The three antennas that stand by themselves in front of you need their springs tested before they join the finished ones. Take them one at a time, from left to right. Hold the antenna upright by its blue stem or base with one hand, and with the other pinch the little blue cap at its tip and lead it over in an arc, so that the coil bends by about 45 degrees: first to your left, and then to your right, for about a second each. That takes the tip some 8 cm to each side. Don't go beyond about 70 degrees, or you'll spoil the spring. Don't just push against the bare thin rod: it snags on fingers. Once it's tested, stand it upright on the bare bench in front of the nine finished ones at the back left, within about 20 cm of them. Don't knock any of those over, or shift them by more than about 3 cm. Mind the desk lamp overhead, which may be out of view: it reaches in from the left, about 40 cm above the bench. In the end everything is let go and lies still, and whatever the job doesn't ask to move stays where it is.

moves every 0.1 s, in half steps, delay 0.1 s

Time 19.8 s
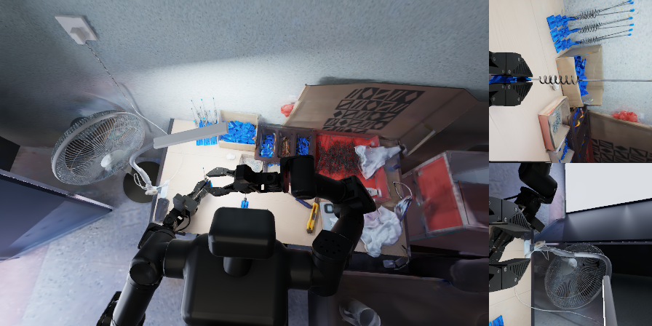C570 R465716310411545508510501600044e594717288 L459777329548535580586500448008e404729199

L525494565503492501493
L524496564502492499493
L524498564501494497493
L522498565502494499493e509538557
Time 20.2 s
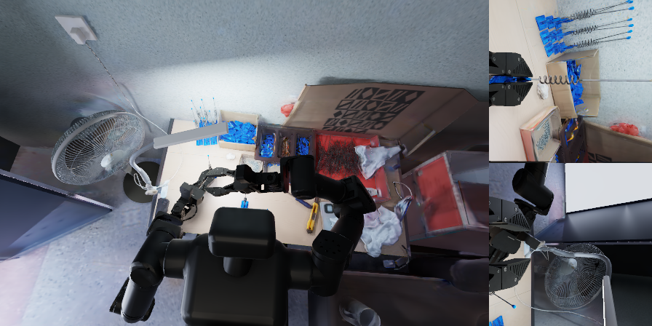C570 R465716309411545508509501600044e594717288 L463776342544535583588500453008e408738208

L522498565502494499493e509536559
L520502562502496499493
L515504555
L511504541
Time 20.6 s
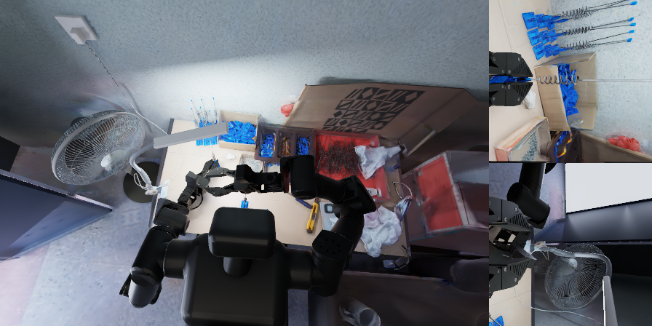C570 R465716309411545508509501600044e594717288 L466777355540534585590500457008e410745219

L505504533
L505506528e491508533
L507506524e488504529
L505504521
